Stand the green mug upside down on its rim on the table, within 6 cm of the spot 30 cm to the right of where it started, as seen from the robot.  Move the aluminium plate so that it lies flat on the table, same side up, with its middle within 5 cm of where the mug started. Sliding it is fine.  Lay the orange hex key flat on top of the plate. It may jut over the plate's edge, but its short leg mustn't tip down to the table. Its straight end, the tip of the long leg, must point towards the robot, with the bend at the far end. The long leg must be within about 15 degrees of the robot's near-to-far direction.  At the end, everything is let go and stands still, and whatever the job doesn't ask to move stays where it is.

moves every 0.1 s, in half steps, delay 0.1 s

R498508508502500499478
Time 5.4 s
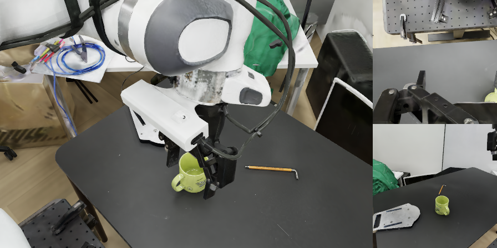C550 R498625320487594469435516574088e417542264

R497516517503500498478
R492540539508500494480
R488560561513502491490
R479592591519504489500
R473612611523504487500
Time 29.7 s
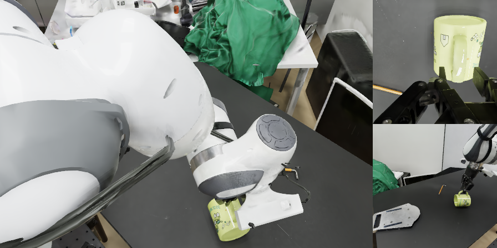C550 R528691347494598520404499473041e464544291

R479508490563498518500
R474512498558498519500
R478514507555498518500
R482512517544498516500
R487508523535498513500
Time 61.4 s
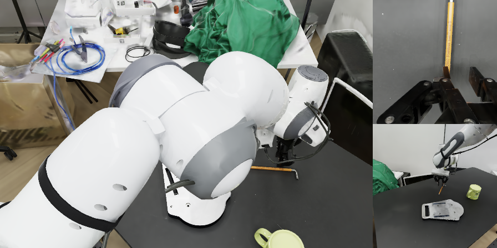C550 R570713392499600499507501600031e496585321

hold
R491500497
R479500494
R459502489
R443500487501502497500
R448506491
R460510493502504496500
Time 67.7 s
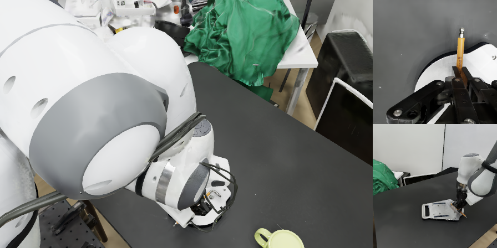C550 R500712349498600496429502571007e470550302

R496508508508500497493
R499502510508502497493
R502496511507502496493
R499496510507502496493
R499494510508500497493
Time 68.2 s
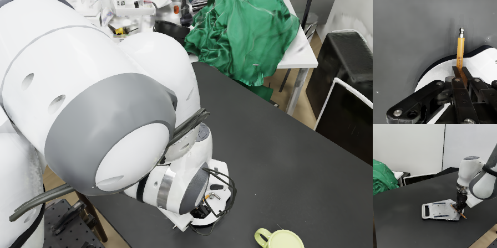C550 R500714349499600496429502571007e471551304

R498494508508500497493
R499494506
R498494501
R498494497
R497494495
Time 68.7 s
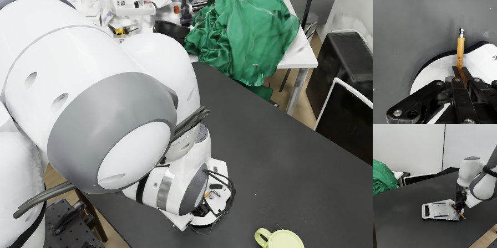C550 R500714351499600499429500571007e472551304

R499494496
R501494494
R502494496
R502494496
R502494499
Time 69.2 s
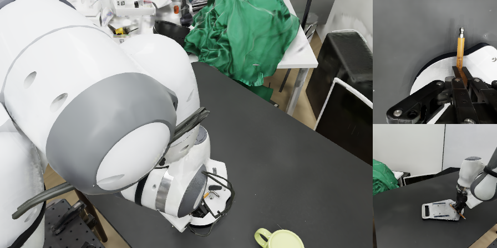C550 R499714351500600500429500571007e471551304

R502496499
hold
hold
hold
hold
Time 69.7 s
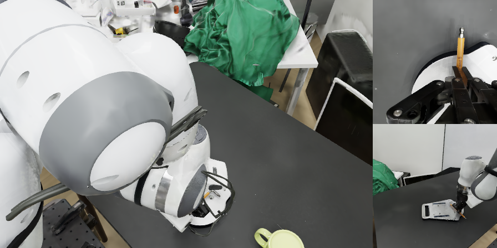C550 R500713350500600500429500571007e471551303

R498502501498500501519
R498502501498500501519
R498502501498500501519
R500502500498500501510
hold
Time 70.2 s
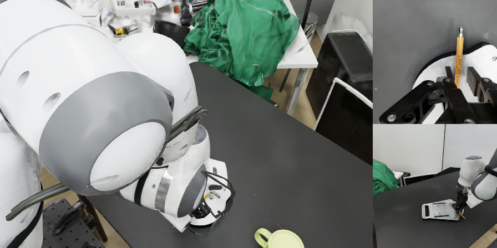C550 R500713350500600500429500571026e471551303

hold
hold
hold
hold
hold
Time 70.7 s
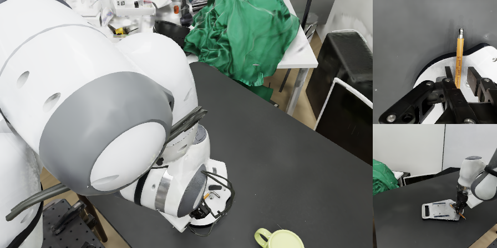C550 R499713350500600499429500571026e471551303

hold
hold
R499492503
R498484501
R497458499500500500526
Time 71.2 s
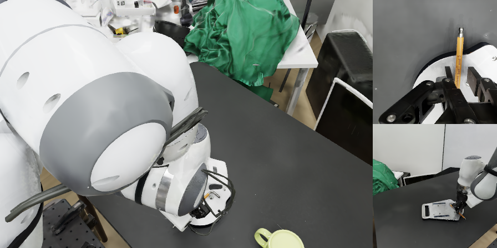C550 R499713350500600499429500571026e470550303

R499432496500500500526
R498398489501498497525
R494376480499498496515
R490378471498496494506
R490386463497496492500
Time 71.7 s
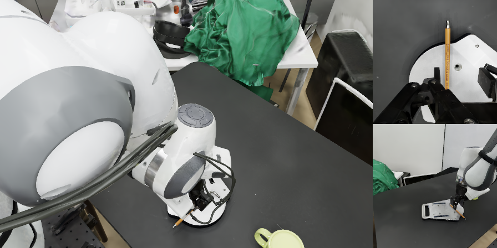C550 R499701353496600501431497572053e460545297

R493414464497496492500
R496438469497496492500
R494464477498498494500
R494482484
R493492490
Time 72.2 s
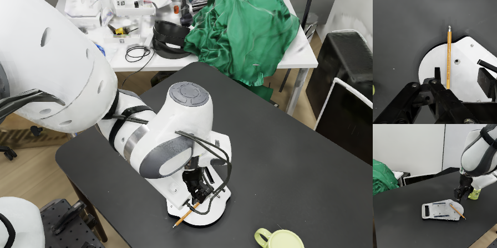C550 R498688350499600498430501572052e440540293

R496496493
R495496496
R498496497
R499496496
R501496497
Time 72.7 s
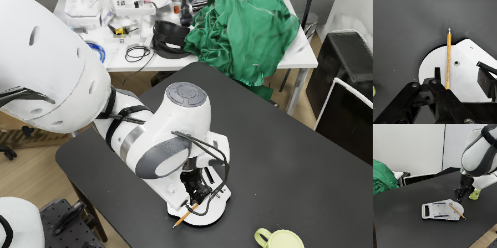C550 R497687349499600499430501571052e438540293

R503498498
hold
hold
hold
hold
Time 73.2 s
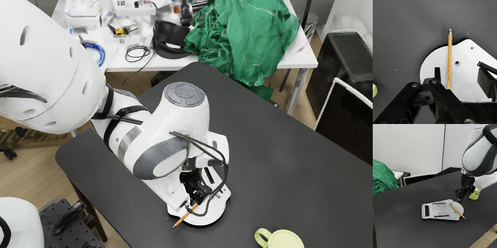C550 R498687348500600499430501571052e436540292

R499504503
R499504503
R499504503
R501502502
R501502502
R501502502
R501502502
R501502502
R502502503
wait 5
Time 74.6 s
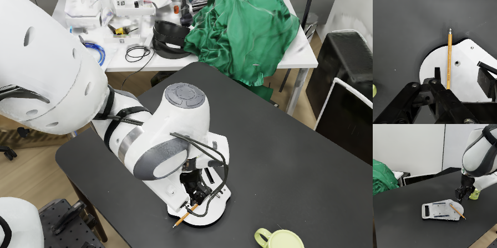C550 R498687349500600499430501571052e437540292

hold
hold
hold
hold
hold
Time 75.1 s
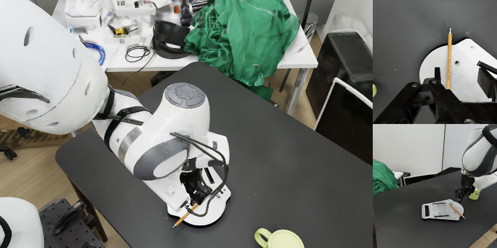C550 R498687349500600499430501571052e437540292

hold
hold
hold
hold
hold
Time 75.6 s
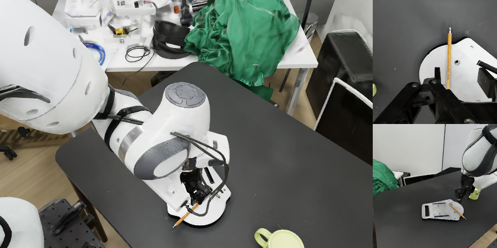C550 R498687349500600499430501571052e437540292

done
